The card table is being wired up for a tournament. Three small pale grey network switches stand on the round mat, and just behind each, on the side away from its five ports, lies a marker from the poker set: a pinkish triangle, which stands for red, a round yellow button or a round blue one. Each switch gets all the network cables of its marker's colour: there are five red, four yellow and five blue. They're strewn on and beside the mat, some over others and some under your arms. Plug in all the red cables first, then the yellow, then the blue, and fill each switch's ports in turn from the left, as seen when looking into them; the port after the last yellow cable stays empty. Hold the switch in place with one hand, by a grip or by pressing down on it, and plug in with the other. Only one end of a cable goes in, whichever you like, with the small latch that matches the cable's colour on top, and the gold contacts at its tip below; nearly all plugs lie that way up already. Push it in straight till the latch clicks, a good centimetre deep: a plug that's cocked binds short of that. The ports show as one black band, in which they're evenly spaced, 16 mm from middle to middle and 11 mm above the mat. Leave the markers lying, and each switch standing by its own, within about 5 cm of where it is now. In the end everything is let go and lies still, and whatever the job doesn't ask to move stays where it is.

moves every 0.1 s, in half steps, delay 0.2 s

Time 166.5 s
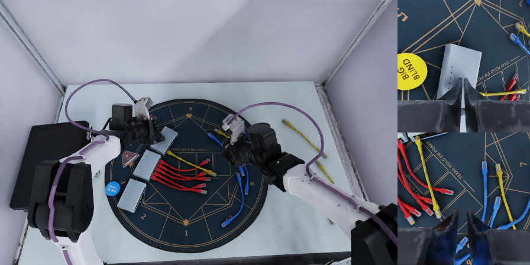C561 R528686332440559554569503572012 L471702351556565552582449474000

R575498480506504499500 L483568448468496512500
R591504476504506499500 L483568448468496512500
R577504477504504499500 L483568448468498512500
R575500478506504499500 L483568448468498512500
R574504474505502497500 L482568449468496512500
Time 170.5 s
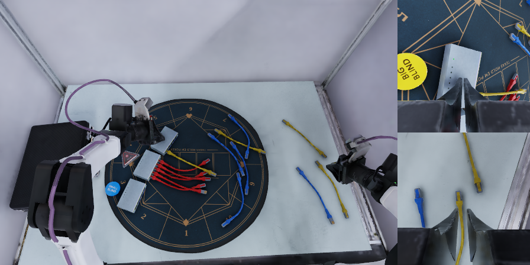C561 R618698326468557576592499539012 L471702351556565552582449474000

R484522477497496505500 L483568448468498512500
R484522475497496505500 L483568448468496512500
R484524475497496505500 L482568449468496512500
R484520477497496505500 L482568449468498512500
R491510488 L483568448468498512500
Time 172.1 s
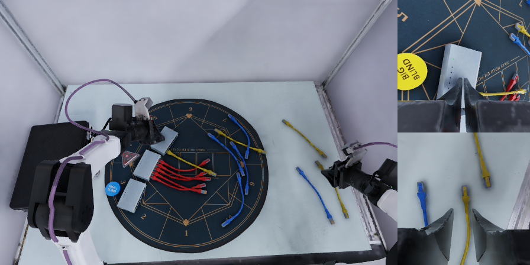C561 R616703323465557574591502541027 L471702351556565552582449474000

R509510510 L483568448468498512500
R508512508 L483568448468498512500
R505518505 L483568448468496512500
R502514501 L483568448468498512500
R502510500 L482568449468498512500
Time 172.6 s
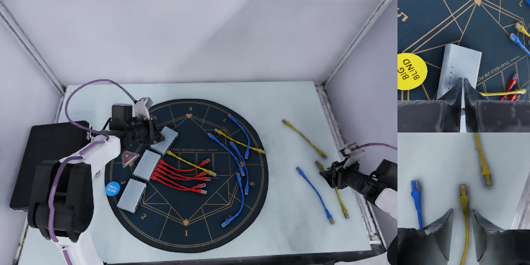C561 R617706324465557574591502541027 L471702351556565552582449474000

R502506501 L482568449468496512500
R502504501 L483568448468498512500
R502504501 L483568448468498512500
R502504500 L483568448468496512500
L483568448468496512500
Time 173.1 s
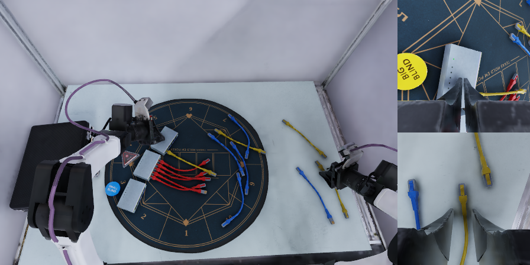C561 R617707324465557575591501541027 L471702351556565552582449474000

L481568447468498512500
L482568449468498512500
R500502500500502500472 L483568448468496512500
R500502500500502500472 L483568448468498512500
R500502500498502500482 L482568449468498512500
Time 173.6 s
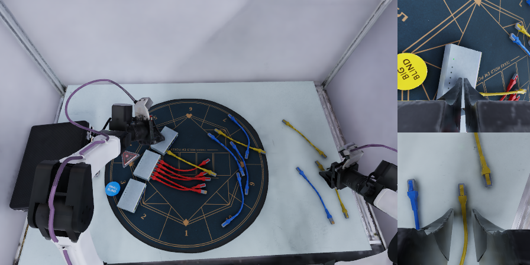C561 R617707324465557575591501542018 L471702351556565552582449474000

R500502498498502500494 L483568448468496512500
R500502498498500500494 L483568448468498512500
R500502498498500500494 L483568448468498512500
L482568449468496512500
L483568448468498512500
L483568448468498512500
L482568449468496512500
R500488498 L483568448468498512500
R500472498 L483568448468498512500
R500426498 L482568449468496512500
R500378498 L482568449468496512500
R505334505 L483568448468498512500
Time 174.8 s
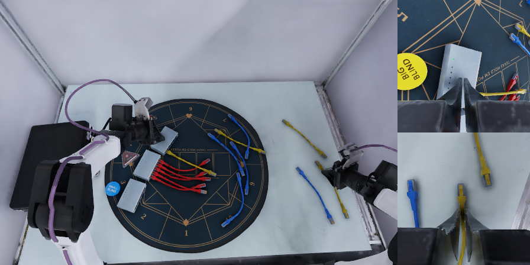C561 R617707324465557574591502542006 L471702351556565552582449474000

R509356510507502494494 L483568448468498512500
R503362503 L483568448468498512500
R491376490 L482568449468496512500
R489356490 L483568448468498512500
R458348498502494500494 L483568448468498512500
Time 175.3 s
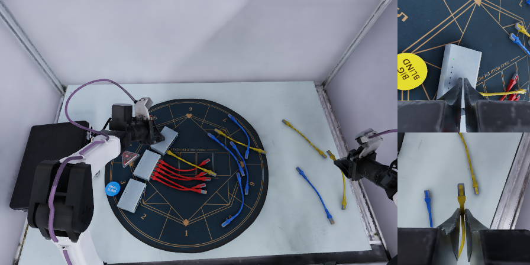C561 R618685325465557575591501542006 L471702351556565552582449474000

R421360496503490497494 L483568448468498512500
R391412491500484500495 L482568449468496512500
R385450491496484501495 L483568448468498512500
R400470495498488500495 L483568448468498512500
R436480497 L483568448468498512500
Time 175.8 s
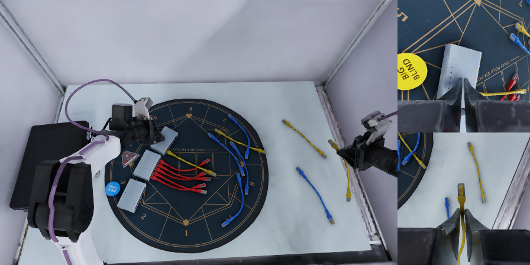C561 R605665325458557571587502550006 L471702351556565552582449474000

R434482497502496500495 L483568448468498512500
R430484500505496497495 L483568448468498512500
R415482504507492496495 L482568449468496512500
R432476508509494496495 L483568448468496512500
R437472511512494497495 L483568448468498512500
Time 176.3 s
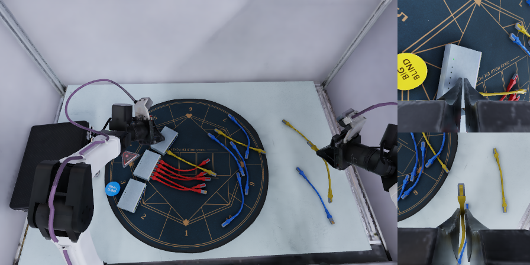C561 R589666324452560564582505556006 L471702351556565552582449474000

R438474515514496497495 L483570446468498512500
R421476515514492497495 L482568449468498512500
R433474512514494497495 L483568448468498512500
R435470514514494499495 L483568448468498512500
R436470515514496499495 L482568449468496512500
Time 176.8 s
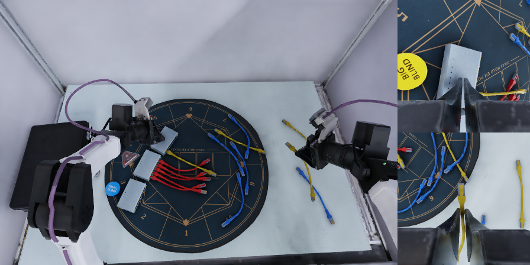C561 R575666324447561559578506563006 L471702351556565552582449474000

R419472515514494499495 L483568448468498512500
R431474514514494499495 L483568448468498512500
R434476518515496501495 L482568449468496512500
R433478522513496501495 L482568449468496512500
R417480524513494501495 L483568448468498512500
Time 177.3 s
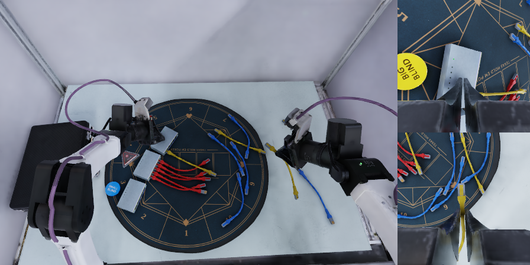C561 R560666324443560555572504570006 L471702351556565552582449474000

R429482523511494502495 L483568448468498512500
R430474527513496501495 L483568448468498512500
R429464531517496502495 L483568448468498512500
R412456536519494504495 L482568449468496512500
R424454533520494506495 L483568448468498512500
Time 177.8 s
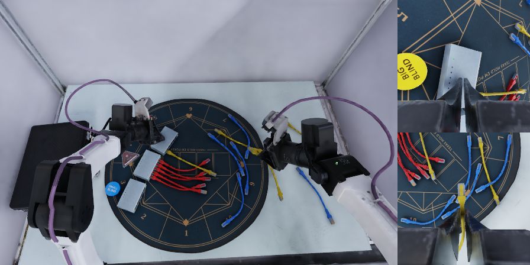C561 R548669323440563549567506574006 L471702351556565552582449474000

R424454535518494506495 L483568448468498512500
R423454537518496506495 L482568449468496512500
R406452537518492506495 L482568449468496512500
R417454532518494508495 L483568448468498512500
R419454530518494508495 L483568448468498512500
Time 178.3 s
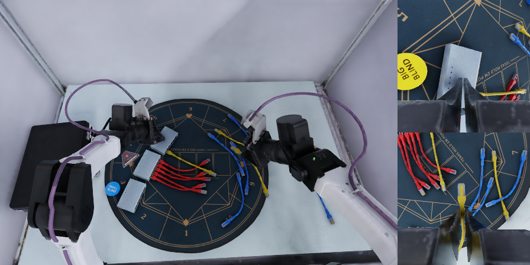C561 R534670324437563545561505579006 L471702351556565552582449474000

R419454532518494508495 L483568448468498512500
R404450536518492508495 L482568449468496512500
R415452531517492510495 L482568449468496512500
R419462530517494510495 L482568449468498512500
R419472530514494509495 L483568446468498512500
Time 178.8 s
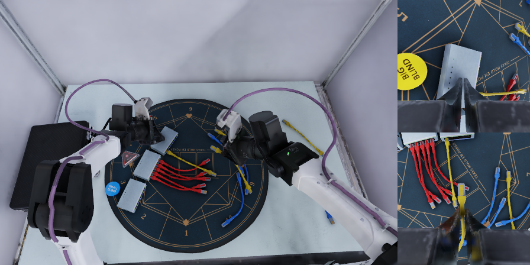C561 R517670325433563539553504585006 L471702351556565552582449474000

R403476534517490510495 L482568449468498512500
R416472528517492510495 L483568448468498512500
R431490531517496510495 L483568448468498512500
R446504534517502510495 L483568448468498512500
R442520543517504512495 L483568448468498512500
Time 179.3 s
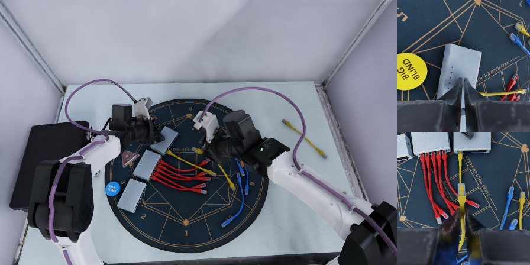C561 R505676326431564533547505588006 L471702351556564552582449474000

R449512537517504510495 L483568448468498512500
R454524532515504511495 L482568449468496512500
R458532531515504511495 L482568449468496512500
R458542533515504511495 L482568449468496512500
R463538527513504509495 L483568446468498512500
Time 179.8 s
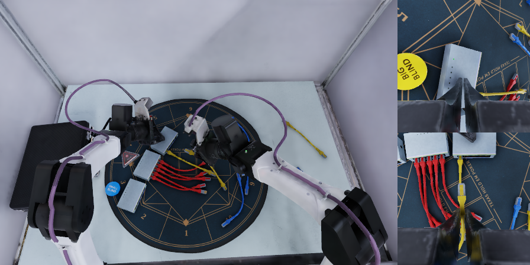C561 R499685329430562535547504588006 L471702351556564552582449474000

R463532525512504507495 L483568448468498512500
R463514527513504509495 L482568449468498512500
R460504530515502511495 L482568449468498512500
R462500530515502511495 L483568448468498512500
R464492529515502511495 L483568448468498512500
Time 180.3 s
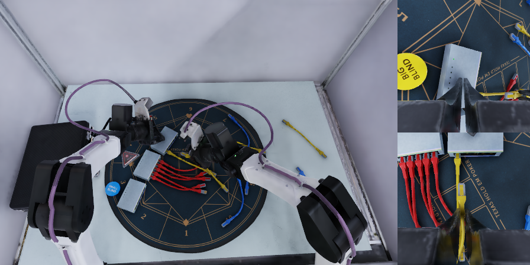C561 R496698331431563535548504588006 L471702351556564552582449474000

R464482529515502511495 L483568448468496512500
R463476527515504511495 L483568448468498512500
R463474527515504511495 L482568449468498512500
R464472529515504511495 L481568447468498512500
R464472531515502511495 L483568448468498512500
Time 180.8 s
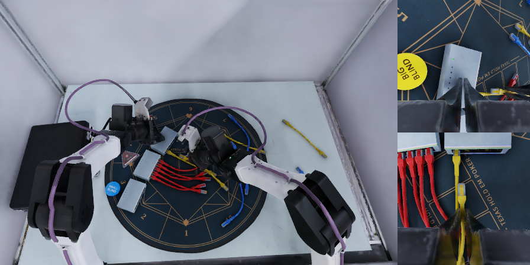C561 R494704332431564534548504588006 L471702351556564552582449474000

R466466531515502511495 L483568448468498512500
R468462528515502511495 L483568446468498512500
R469458526515502511495 L482568449468498512500
R469456526515502511495 L482568449468498512500
R471456525515502511495 L483568448468498512500
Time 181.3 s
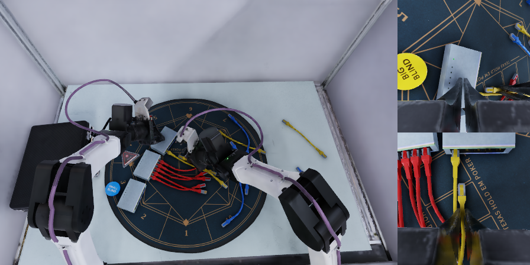C561 R493706332431564535548504588006 L471702351556564552582449474000

R471456525515502511495 L483568448468498512500
R475460523513502511495 L483568448468498512500
R483472516510502508495 L483568448468498512500
R494484510505502505495 L483568448468496512500
R499492504 L482568449468496512500
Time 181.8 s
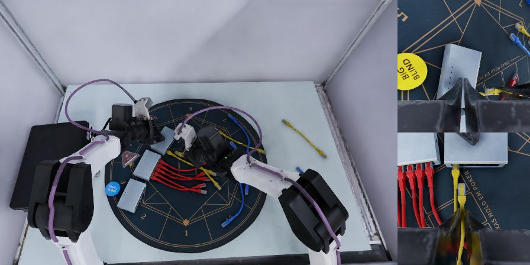C561 R489701335428558538548501588006 L471702351556564552582449474000

R500496500 L481568447468498512500
L483568448468498512500
L483568448468498512500
R493504504 L483568448468498512500
R488510509 L482568449468496512500
R486512512 L482568449468496512500
R486520510 L483568446468498512500
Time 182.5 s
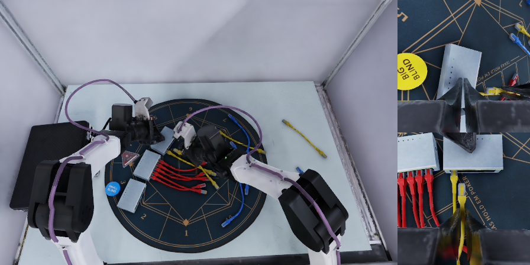C561 R489700337428557540549500587006 L471702351556564552582449474000

R489528505 L483568448468498512500
R487526505 L483568448468496512500
R487524505 L482568449468498512500
R491520504 L483568448468498512500
R496516501 L483568448468498512500
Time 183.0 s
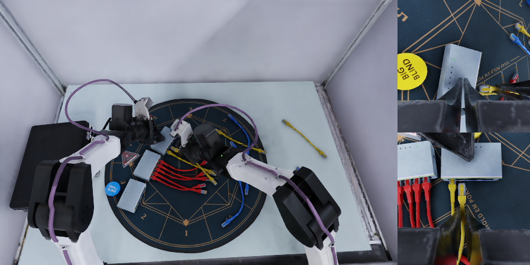C561 R486701339428556540548500587006 L471702351556564552582449474000

R501516498 L482568449468496512500
R501514498 L482568449468498512500
R501514498 L482568449468498512500
R501514498 L483568446468498512500
R498514499 L483568448468498512500
R494514501 L483568448468498512500
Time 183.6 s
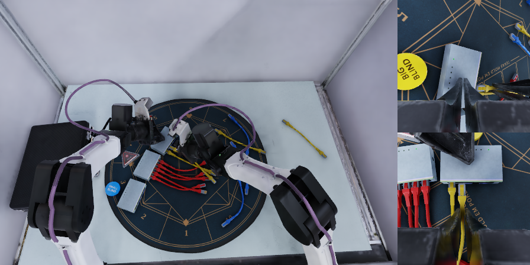C561 R485702339428556540548500587005 L471702351556564552582449474000

R494510501 L483568448468498512500
R496506499 L483568448468498512500
R501504498 L483568448468498512500
L483568448468498512500
L483568448468498512500
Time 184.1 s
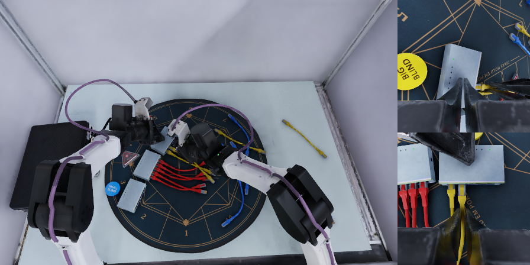C561 R484704340428557540549500587005 L471702351556564552582449474000

L483568448468498512500
L483568446468498512500
L482568449468496512500
R501502498 L483568448468498512500
L482568449468498512500
L482568449468498512500
R500502498 L483568448468496512500
R500502498 L483568446468498512500
L481568447468498512500
L483568448468498512500
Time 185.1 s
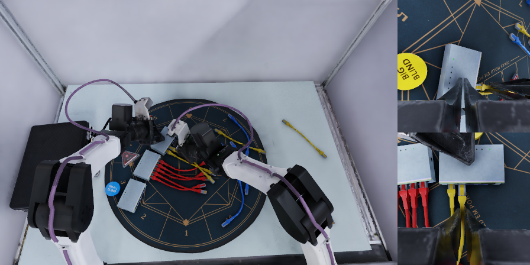C561 R484704340428557539548501587005 L471702351556564552582449474000

R503504495500504498495 L483568448468498512500
R506504492500506498495 L483568448468498512500
R506504492500506498495 L483568448468498512500
R506504492 L483568448468496512500
R507504494 L483568448468498512500
R509504494 L483568448468498512500
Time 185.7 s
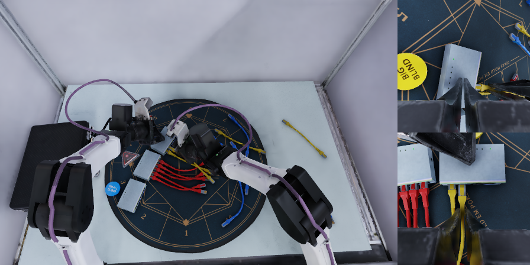C561 R484704339429558541550500587005 L471702351556564552582449474000

R507504494 L483568448468498512500
R507504494 L482568449468498512500
R503502495 L483568448468498512500
R500500498 L483568446468498512500
R497492503 L483568448468498512500
R497490503 L483568448468498512500
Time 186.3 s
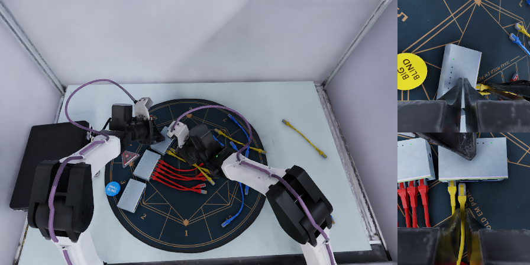C561 R485705339430559541551501586005 L471702351556564552582449474000

R497490505 L482568449468496512500
R497490505 L483568448468498512500
R497490505 L483568446468498512500
R497490505 L482568449468498512500
R497490505 L483568448468498512500
R497492505 L482568449468498512500
R497492503 L483570446468498512500
R497492503 L483568446468498512500
R497492503 L483568448468498512500
R497492503 L483568448468498512500
R497492503 L483568448468498512500
R499494502 L483568448468498512500
R499494502 L482568449468498512500
R499494502 L483568448468498512500
R499494502 L482568449468496512500
R499496502 L483568448468498512500
R499494502 L483568448468498512500
R499494502 L483568448468498512500
R499496502 L482568449468498512500
R499496502 L483568448468498512500
R499496502 L482568449468496512500
R499496502 L483568448468498512500
L483568448468498512500
L483568448468498512500
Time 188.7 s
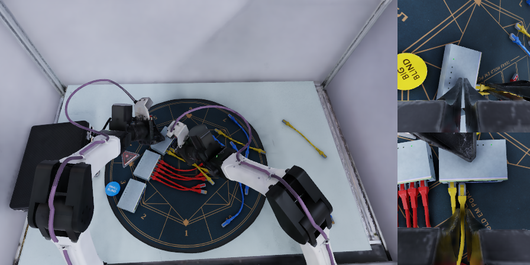C561 R484705339430558541551500586006 L471702351556564552582449474000

L483568448468498512500
L483568448468498512500
R498500500 L482568449468498512500
R497500503 L482568449468498512500
R495500503 L483568446468498512500
R496504501 L483568448468498512500
R485496508501500504495 L483568446468498512500
R476490512503498505495 L483568448468498512500
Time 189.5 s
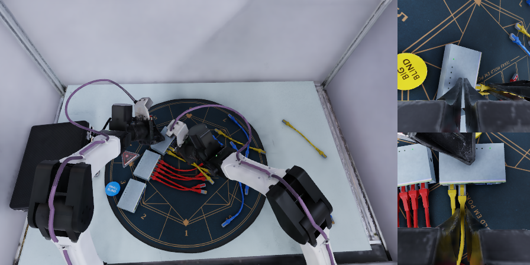C561 R484704339430558541551500586006 L471702351556564552582449474000

R467482516508498508495 L482568449468498512500
R458476522511498512495 L483568448468498512500
R458478522512498514495 L482568449468496512500
R460478522513498513495 L483568448468498512500
R463486519513498511495 L483568446468498512500
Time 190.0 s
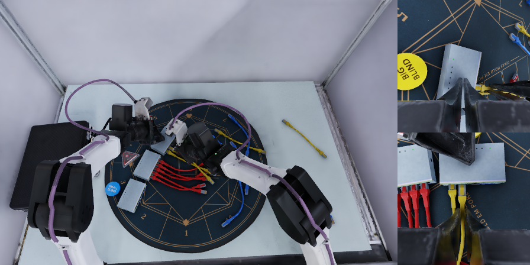C561 R484703339431560540551501586006 L471702351556564552582449474000

R467492518511498512495 L483568446468498512500
R471496517511498510495 L483568446468498512500
R475500514508498508495 L483568448468498512500
R479506513508500506495 L483568446468498512500
R482510511505500505495 L483568446468498512500
R482512511505500505495 L483568446468498512500
R482512511505500505495 L483568446468498512500
R482512511505500505495 L483568446468498512500
R482512511505500505495 L483568446468498512500
R482510511505500505495 L483568446468498512500
R482510511505500505495 L483568446468498512500
R485506508 L483568446468498512500
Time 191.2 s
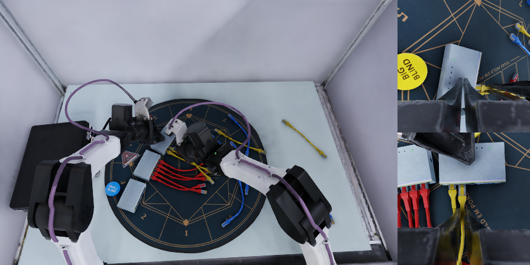C561 R483704340431560540551501586006 L471702351556564552582449474000

R493502506 L483568446468498512500
L483568446468498512500
L483568446468498512500
L483568448468498512500
R502502500500500498514 L483568446468498512500
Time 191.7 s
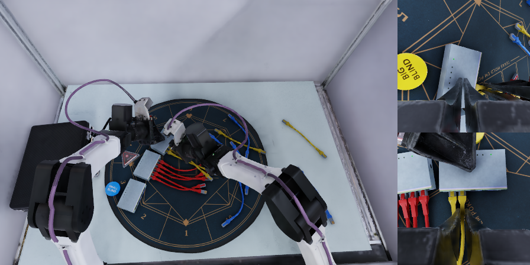C561 R481705341430558541551501586006 L471702351556564552582449474000

R502502500500500498507 L483570446468498512500
R507496496500500498505 L483568446468498512500
R516500488 L483568446468498512500
R526462479494500493500 L483568446468498512500
R530416478494500493500 L483568446468498512500
R560388484492502494500 L483568446468498512500
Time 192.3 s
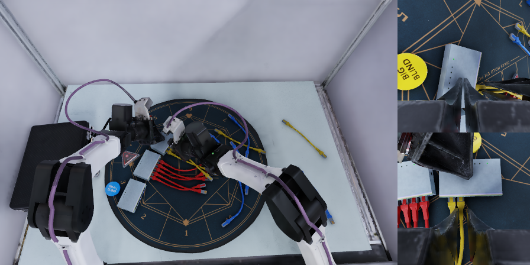C561 R480702342428555543551500586012 L471702351556564552582449474000

R585362494495504495500 L483568446468498512500
R604386504497504497500 L483568446468498512500
R620434510495506495500 L483568446468498512500
R625486507492504492500 L483568446468498512500
R601528484485500487500 L483568448468498512500
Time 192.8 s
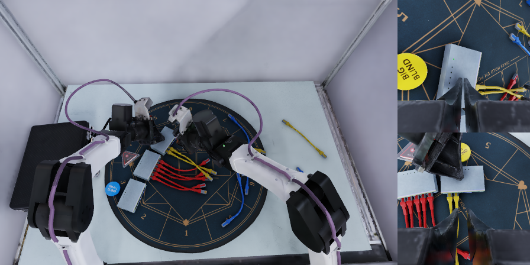C561 R489681346429551548555498584012 L471702351556564552582449474000

R597542475483498488500 L483568446468498512500
R595528477487498491500 L483568446468498512500
R607516482490498492500 L483568446468498512500
R589502485493498496500 L483568446468498512500
R590496491495498497500 L483568448468498512500
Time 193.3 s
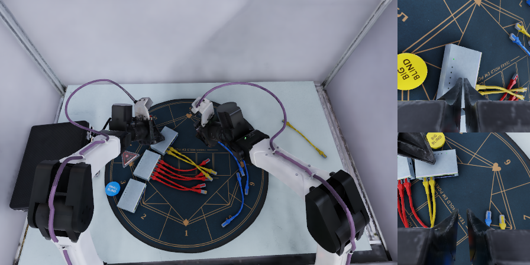C561 R505686349433556549559500581012 L471702351556564552582449474000

R589500485493498496500 L483568446468498512500
R599508484493498496500 L483568446468498512500
R582506480493496496500 L483568448468498512500
R588508481493498496500 L483568446468498512500
R588508481493496498500 L483568446468498512500
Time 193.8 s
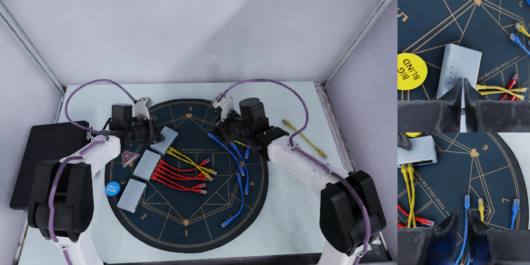C561 R521685354435555553563499578012 L471702351556564552582449474000

R598510480491498498500 L483568448468498512500
R581508476491496498500 L482568449468498512500
R583508478491498498500 L483568446468498512500
R580510474489496498500 L483568446468498512500
R589512475489496498500 L483568446468498512500
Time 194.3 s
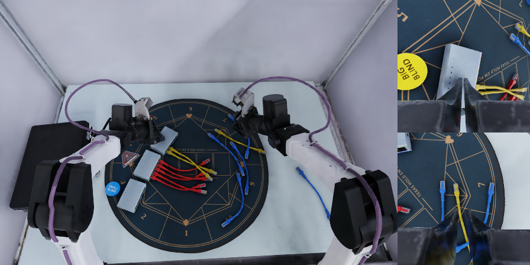C561 R535685359438555556566498575012 L471702351556564552582449474000

R574512468487496497500 L483568446468498512500
R579514471487496497500 L483568446468498512500
R577514469487496499500 L483568446468498512500
R586514473487496499500 L483568446468498512500
R569512471488496501500 L483568448468498512500
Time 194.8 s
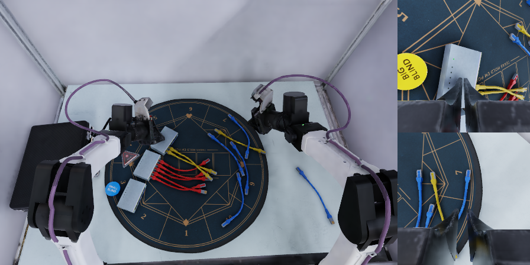C561 R549685362440554559569497573012 L471702351556564552582449474000

R574512474486496501500 L483568446468498512500
R571512479486496501500 L483568446468498512500
R578512483486496501500 L483568446468498512500
R561518481486496501500 L481568447468498512500
R567532480484496502500 L483568446468498512500
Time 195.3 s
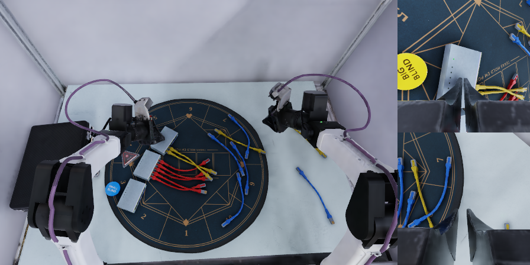C561 R565683366443554562571495570012 L471702351556564552582449474000

R566542476480496503500 L483568446468498512500
R576540482481496505500 L483568446468498512500
R560536477481496505500 L483568448468498512500
R564536476483498506500 L483568446468498512500
R562540475481496507500 L483568446468498512500
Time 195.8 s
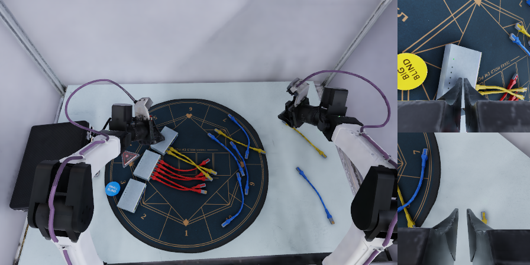C561 R579684369446554564574494567012 L471702351556564552582449474000

R565542480483496506500 L483568446468498512500
R552542477481496507500 L483568446468498512500
R534556469481496507500 L483568446468498512500
R510564463481492509500 L481568447468498512500
R497566464483490508500 L483568446468498512500
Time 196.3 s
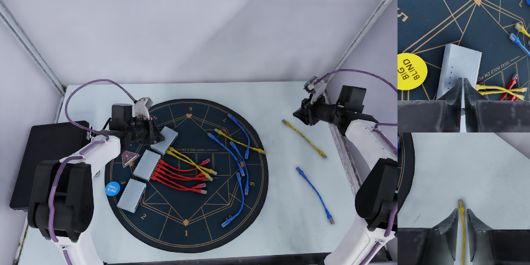C561 R595687373449555567577494564012 L471702351556564552582449474000

R494566465484490510500 L483568448468498512500
R492562465486492510500 L483568446468498512500
R492556465488492509500 L483568446468498512500
R493554463487494507500 L483568446468498512500
R495556460485494508500 L483568446468498512500
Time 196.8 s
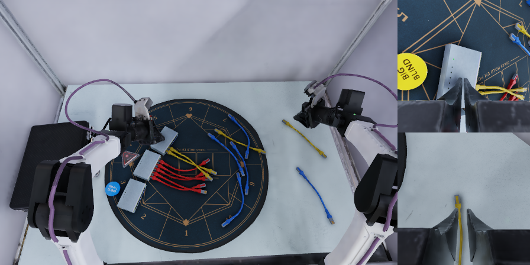C561 R595692373448555565576495565012 L471702351556564552582449474000

R494560458483494508500 L483568446468498512500
R496564458483494508500 L483568446468498512500
R496560456483494508500 L483568446468498512500
R495552454483494508500 L483568446468498512500
R494546456484494510500 L483568446468498512500
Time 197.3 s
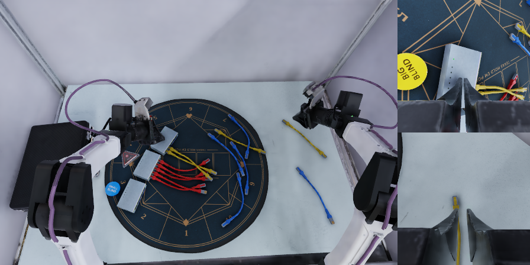C561 R596695374448555566576494565012 L471702351556564552582449474000

R494542456484494510500 L483568446468498512500
R494542456484494510500 L483568446468498512500
R493542454481494509500 L483568446468498512500
R492538459483494508500 L483568446468498512500
R493528469485496506500 L483570446468498512500
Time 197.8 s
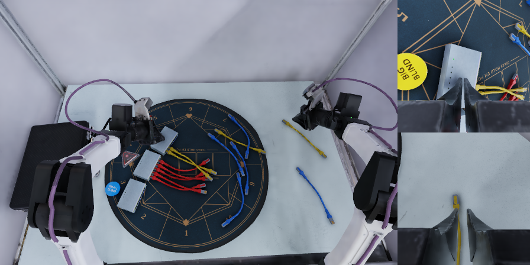C561 R596697372447555565575495566012 L471702351556564552582449474000

R490516478491496504500 L483568448468498512500
R493508487495498503500 L483568446468498512500
R497502495 L483568446468498512500
L483568446468498512500
R501496504 L483568448468498512500
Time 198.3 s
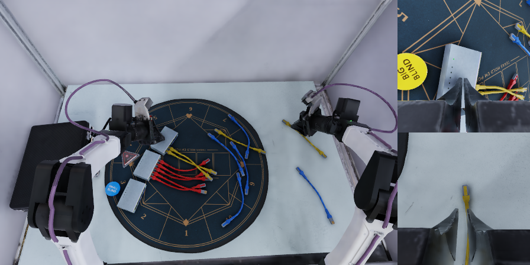C561 R595701368444557560574502567012 L471702351556564552582449474000

R503496503 L483568446468498512500
R503496503 L483568446468498512500
R503496503 L483568446468498512500
R503496503 L483568446468498512500
R501496504 L483568446468498512500
R503496503 L483568446468498512500
R503496503 L483568446468498512500
R503496503 L483568448468498512500
R501496504 L483568446468498512500
R501496504 L483568446468498512500
R501496504 L483568446468498512500
R501496504 L483568446468498512500
R504504509501500498516 L483568446468498512500
R508512515501500498516 L483568446468498512500
R510514516501500498512 L483568446468498512500
R508518517 L483568446468498512500
